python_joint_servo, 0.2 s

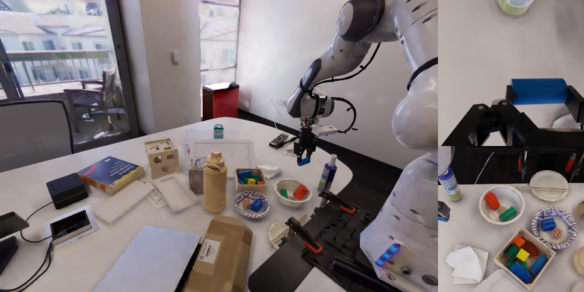R joints -37 47 -5 -106 5 140 -34, 420 -375 101, -17 14 -98, 22 97 10, 60. Camera 38 530 647, 65 -59 -48, -66 -75 2
arm.servo_j([-0.641, 0.815, -0.090, -1.852, 0.081, 2.452, -0.586])
arm.gripper.move(0.060)

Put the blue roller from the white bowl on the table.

arm.servo_j([-0.692, 0.978, -0.087, -1.626, 0.145, 2.327, -0.514])
arm.gripper.move(0.019)
